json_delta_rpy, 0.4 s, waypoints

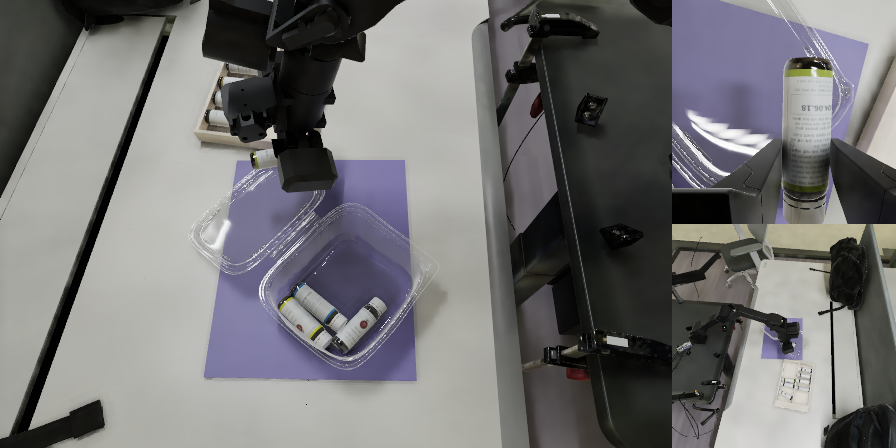R 537 3 95, 28 1 -96, 29 -95 8, 22. Camera 437 349 577, 5 -45 -89, -100 -7 -2

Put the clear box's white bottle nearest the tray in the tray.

{"arm": {"position": {"x": 19.3, "y": -102.1, "z": -27.0}, "rotation": {"roll": 4.0, "pitch": 1.5, "yaw": -22.8}, "grip": 0.20}}
